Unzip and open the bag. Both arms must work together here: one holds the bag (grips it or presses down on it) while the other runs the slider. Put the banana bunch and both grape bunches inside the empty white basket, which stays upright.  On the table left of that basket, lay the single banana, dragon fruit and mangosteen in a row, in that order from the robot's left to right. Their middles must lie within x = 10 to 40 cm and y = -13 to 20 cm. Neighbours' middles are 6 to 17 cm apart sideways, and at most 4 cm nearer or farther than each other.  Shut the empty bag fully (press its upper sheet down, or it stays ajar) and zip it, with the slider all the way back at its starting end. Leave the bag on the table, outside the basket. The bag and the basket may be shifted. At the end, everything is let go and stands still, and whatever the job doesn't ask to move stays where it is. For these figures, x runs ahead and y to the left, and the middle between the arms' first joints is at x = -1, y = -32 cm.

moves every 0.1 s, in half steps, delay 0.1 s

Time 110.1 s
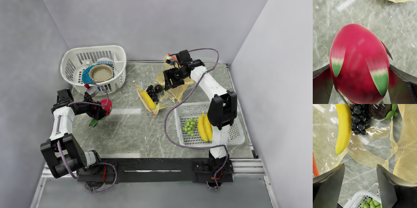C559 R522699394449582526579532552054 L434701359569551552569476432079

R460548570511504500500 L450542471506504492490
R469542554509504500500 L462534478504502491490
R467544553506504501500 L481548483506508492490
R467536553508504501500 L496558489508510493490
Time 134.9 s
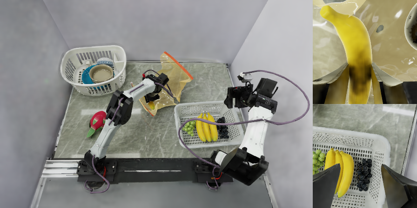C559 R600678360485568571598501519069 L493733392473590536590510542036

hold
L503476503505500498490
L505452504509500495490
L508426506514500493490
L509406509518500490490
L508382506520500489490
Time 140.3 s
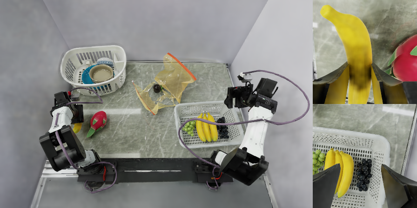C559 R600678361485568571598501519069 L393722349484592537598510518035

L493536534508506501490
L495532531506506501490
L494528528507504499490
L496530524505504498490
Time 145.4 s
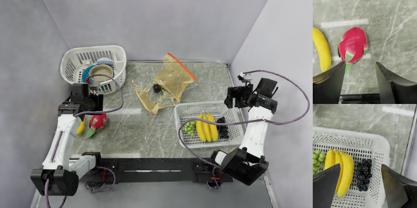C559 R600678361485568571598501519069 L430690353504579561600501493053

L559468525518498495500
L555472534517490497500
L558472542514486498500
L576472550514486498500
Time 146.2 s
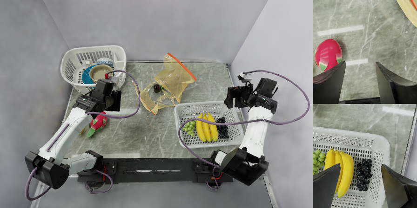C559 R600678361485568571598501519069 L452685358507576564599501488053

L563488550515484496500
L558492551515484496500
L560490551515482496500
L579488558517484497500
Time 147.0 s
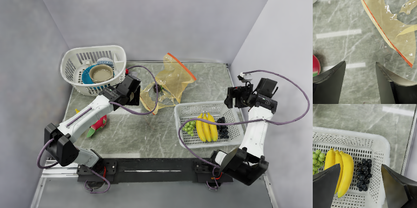C559 R600678361485568571598501519069 L473687368505574567600502491053

L569492547515488496500
L564498547515488496500
L564498549514486498500
L578496555515486496500
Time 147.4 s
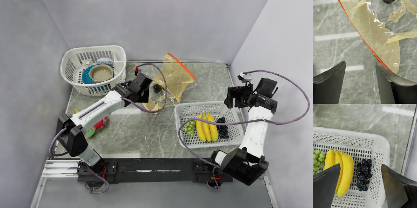C559 R600678361485568571598501519069 L484688373505573568600501491053

L567500546514488498500
L557514548512488497500
L548522555512488497500
L556528569515488496500
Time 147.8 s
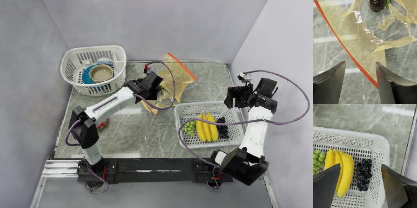C559 R600678361485568571598501519069 L494690378504572569600502492053

L548524559512488497500
L535534560512490497500
L525538562512490497500
L520546573513492495500
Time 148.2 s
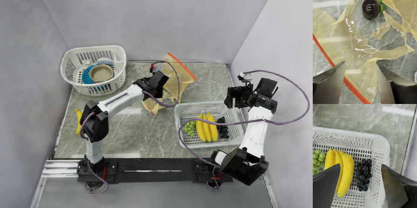C559 R600678361485568571598501519069 L499697384503572570600502493053

L517540565512492497500
L508546570512492497500
L507544571512494497500
L509544572511496496500
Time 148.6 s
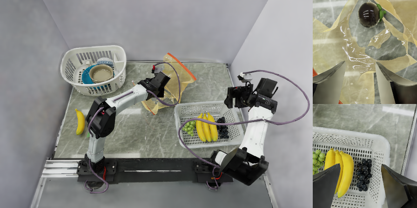C559 R600678361485568571598501519069 L501706392502571571600502495053

L509546568511496496500
L509538559509498495500
L511528549509498495500
L511518544509498495500
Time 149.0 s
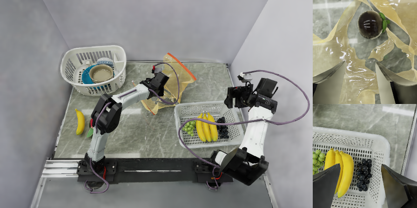C559 R600678361485568571598501519069 L501714399501571571600502496053

L510514540511498496500
L508514535508498497500
L506514531508498497500
L504514530508498497500
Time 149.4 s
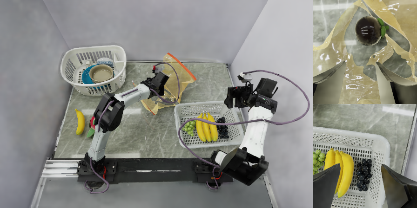C559 R600678361485568571598501519069 L502716402502570571600501496053

L502514529508498497500
L502514529507498499500
L502512525505498498500
L504508521505498498500
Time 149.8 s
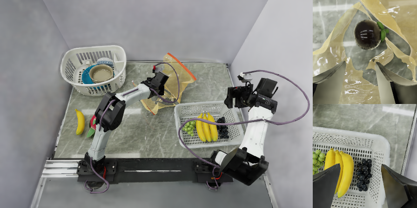C559 R600678361485568571598501519069 L503719404502570572600501496053

L503502519505498498500
L503496519508496497500
L503498519508496497500
L501500518507496499500
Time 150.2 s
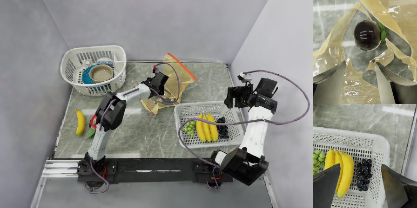C559 R600678361485568571598501519069 L503719404503570572600501495053

L500500515505496498500
L497502512
L497498507
L498496505
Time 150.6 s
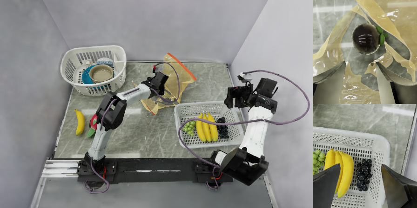C559 R600678361485568571598501519069 L503719406503568573600500496053

L497496501
hold
hold
hold
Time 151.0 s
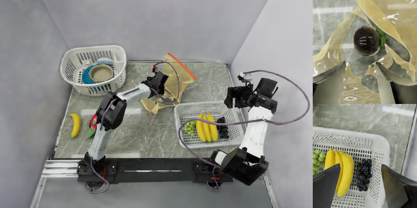C559 R600678361485568571598501519069 L503719406502568574600500497053

hold
hold
L501498498495508502526
L501498498490514502526
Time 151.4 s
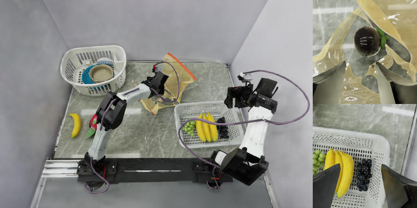C559 R600678361485568571598501519069 L503719407502568574600500497059

L503494497483526503519
L502498495476536505500
L502508490468544507500
L503516484464548508500
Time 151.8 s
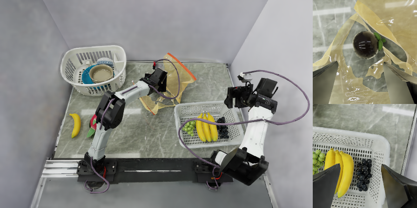C559 R600678361485568571598501519069 L503715410509570571599500488078

L507534485465542508500
L509546484470536508500
L512560492475528506500
L515568500480520504500
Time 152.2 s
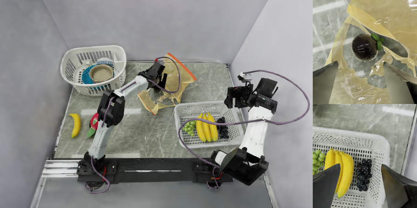C559 R600678361485568571598501519069 L504716412516576563597500475078

L513564506486514502500
L511556509489510500500
L511544509492510499500
L511530514495508498500
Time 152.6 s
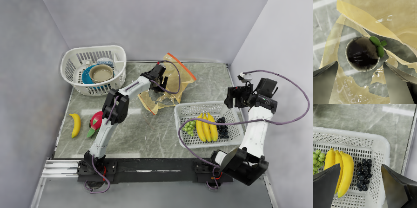C559 R600678361485568571598501519069 L505726414516580558596502472078

L514522513497508497500
L513516506497508497500
L510516502495508498500
L511516505497508497500
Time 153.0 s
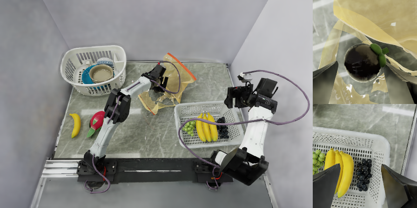C559 R600678361485568571598501519069 L505730416516580558596502471078

L512518508497508497500
L509522504495506498500
L510522507495506498500
L507516503495506496500
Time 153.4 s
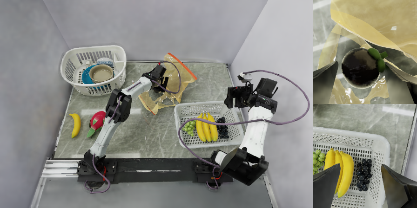C559 R600678361485568571598501519069 L507731418516579559596502471078

L504514495495506498500
L502510490495506498500
L502510490495506498500
L502510490495508498500
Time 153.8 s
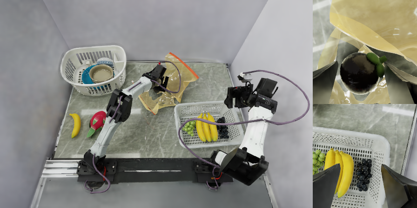C559 R600678361485568571598501519069 L507732419516579559596501471078

L504510491495508498500
L502510490494506499500
L501508492496504500500
L500508491
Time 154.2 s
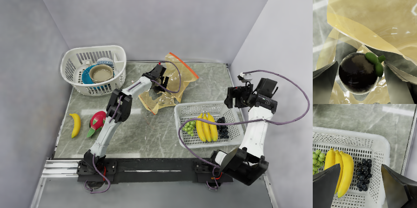C559 R600678361485568571598501519069 L507732419519580557595500469078

L499508493
L496508494
L497504497
L497504497
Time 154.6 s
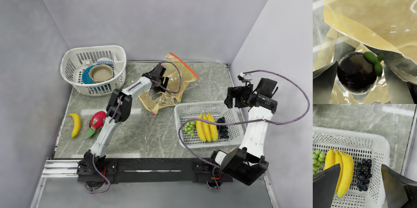C559 R600678361485568571598501519069 L507732418519580556595500468078

L497504497
L497504497
hold
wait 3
L500498500500500500460
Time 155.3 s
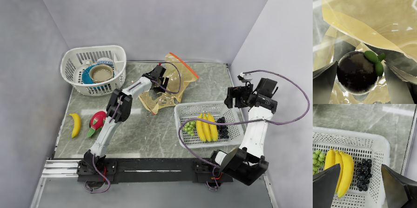C559 R600678361485568571598501519069 L507733418519581556595500468078

L500498500500500500460
L500498500500500500460
L500498500500500500460
L502498501500500500460
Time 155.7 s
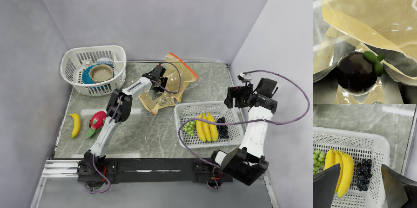C559 R600678361485568571598501519069 L507733418519581556595500468064

L502498501500500500460
hold
hold
L504496502
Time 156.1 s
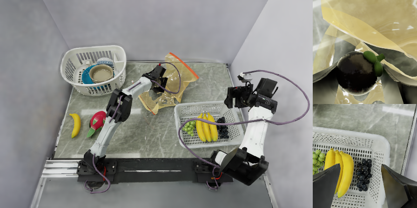C559 R600678361485568571598501519069 L507733417519581555595500468064

L504496502
L503496503
L503496503
L503496503
L503496503
L503496503
L503496503
L503498503
L502500501
hold
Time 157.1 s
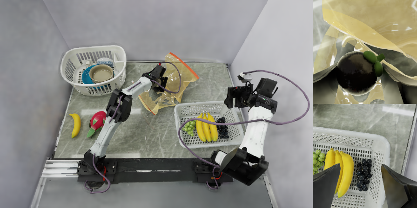C559 R600678361485568571598501519069 L507733418519581556595500468064

hold
hold
R500500500500500500460 L499482493501500498490
R500500500500500500460 L499460487503500497490
R500500500500500500460 L499434482506500496490
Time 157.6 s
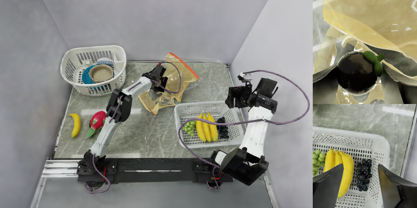C559 R600678361485568571598501519045 L507733418519581556595500468064

R500500500500500500468 L496410479509500495490
R500500500500500500473 L499376482513500491490
R500500500500500500489 L502356486516500490490
L503358488516500490490
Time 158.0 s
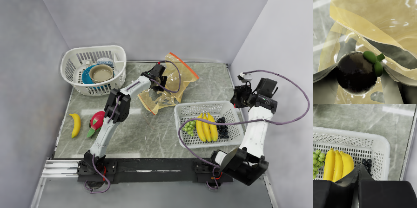C559 R600678361485568571598501519000 L506724417520579558595499468064

L503368484513500491490
L503372484512500492490
L505362485513500491490
L506378487513500491490
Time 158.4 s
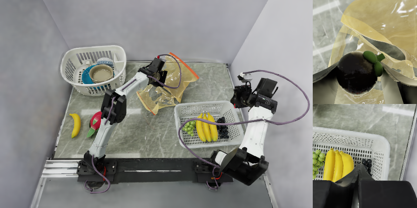C559 R600678361485568571598501519000 L506714416522577560595498468064

L501370478513500491490
L493370468513500491490
L489366462513500491490
L477380444510500492490
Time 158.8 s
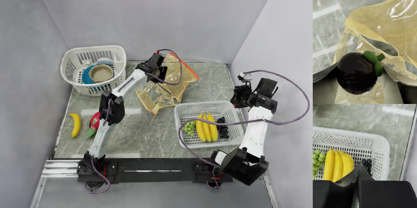C559 R600678361485568571598501519000 L505701414524574563595497468064

L463402426506498496490
L452432408
L465458432
R499502517502496501500 L464470433500498500490
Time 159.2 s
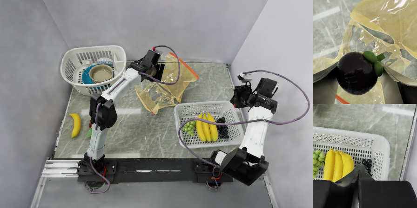C559 R600678361485568571598501519000 L500690406525573563594497467063

R497504531504492502500 L465472436500498500490
R496504549505486502500 L453480419497498503490
R496498542506488501500 L464468438
R495490559513482501500 L463462435
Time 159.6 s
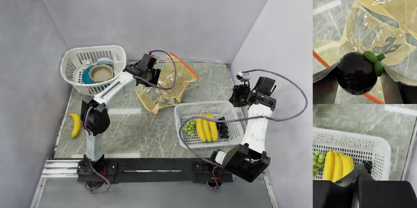C559 R600682364482570569597504522000 L493690395523576560594498467063

R490482575517478501500 L459468431501498498490
R488484594519472502500 L449482413497498503490
R490486575517476501500 L463480435
R490486575517474501500 L457486435497498501490
